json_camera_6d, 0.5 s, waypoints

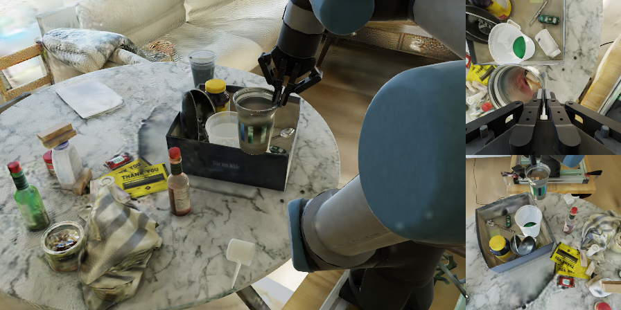R 96 -116 837, -19 73 66, 94 33 -10, 4. Camera 715, 0 -78 -62
{"arm": {"position": [0.096, -0.116, 0.837], "rotation": [0.285, -0.598, 0.749, 0.940, 0.329, -0.095], "gripper": 0.004}}

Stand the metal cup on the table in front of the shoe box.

{"arm": {"position": [0.142, 0.003, 0.837], "rotation": [0.285, -0.599, 0.748, 0.940, 0.329, -0.094], "gripper": 0.003}}
